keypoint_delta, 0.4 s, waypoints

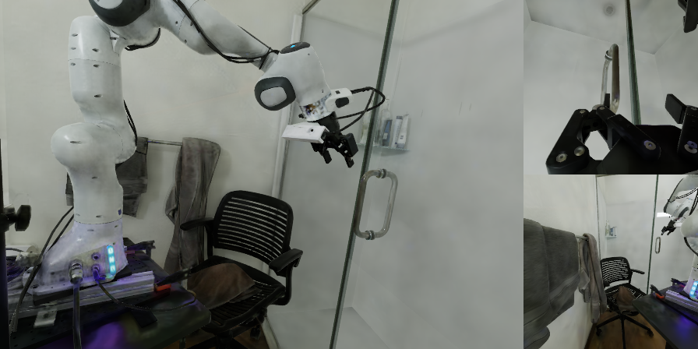R 235 55 751, 53 77 36, -56 1 83, 77. Camera 545, 2 15 99, 99 -11 0

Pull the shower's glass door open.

R579565520490499516512499484
